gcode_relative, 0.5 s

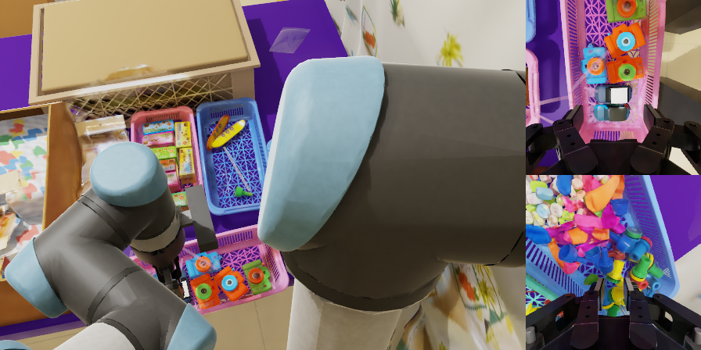R 502 -247 53, 20 -37 -91, 85 -39 35, 23. L 286 117 97, 0 0 -100, -98 -18 0, 69. Camera -2 -3 806, 54 -5 -84, -10 -99 0

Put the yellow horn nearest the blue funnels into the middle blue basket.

T1 G91 G1 X2.1 Y-2.7 Z-7.7
